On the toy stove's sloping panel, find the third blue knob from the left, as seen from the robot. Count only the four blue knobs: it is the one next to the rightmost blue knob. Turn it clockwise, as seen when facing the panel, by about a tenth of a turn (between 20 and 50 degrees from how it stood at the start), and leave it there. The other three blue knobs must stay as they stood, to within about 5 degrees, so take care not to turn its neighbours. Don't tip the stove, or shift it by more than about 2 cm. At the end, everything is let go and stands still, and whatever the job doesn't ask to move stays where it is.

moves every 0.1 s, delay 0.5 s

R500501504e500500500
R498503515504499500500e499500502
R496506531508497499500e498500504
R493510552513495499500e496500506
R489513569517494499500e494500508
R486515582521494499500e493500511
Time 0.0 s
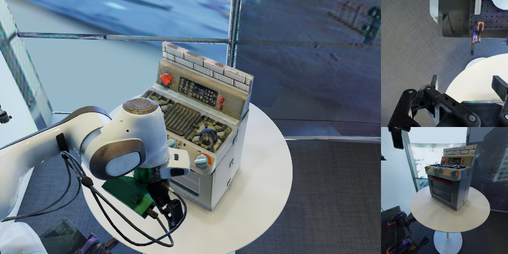C550 R479721357507597477426521564088e372659311

R484515589524495498500e491500513
R483514593527497498500e489500515
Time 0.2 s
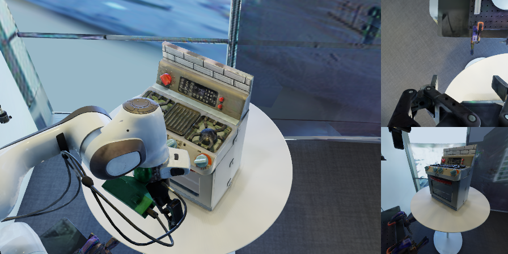C550 R479721359507597478426520564088e372659311

R483512592528499498500e487501516
R485510589529502498500e487501517
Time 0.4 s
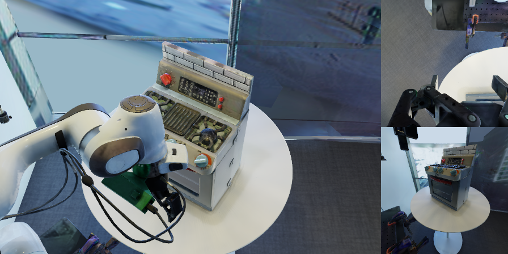C550 R478722367508599485424516563088e372659312

R488508582529505497500e486502517
R493507573528508497500e486502517
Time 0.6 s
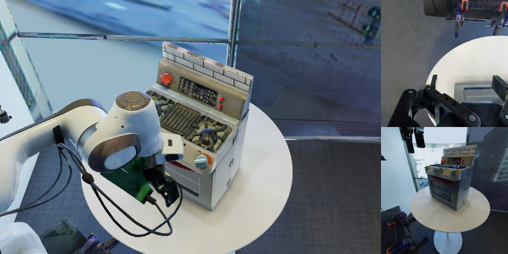C550 R476724380509600496422509562088e371658313

R498507561527512497500e486503517
R504507548525515497500e486503517
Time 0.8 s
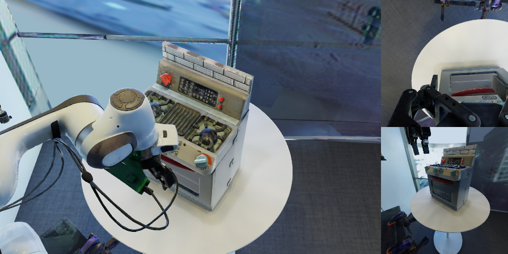C550 R472726395509599510421501562088e370658315

R509508534522517496500e486503516
R514509521519519496500e487504515
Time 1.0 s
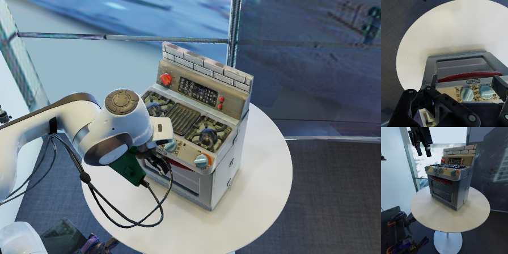C550 R469727410510596525422492562088e369658317

R517511510516520496500e487504514
R518511500514519496500e488504513
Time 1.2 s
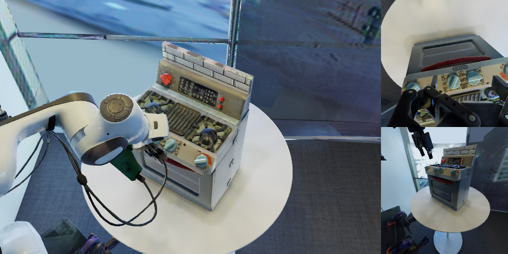C550 R467728422512591539424483563088e368658320

R518511493511518496500e490504511
R517511489508516496500e491503509
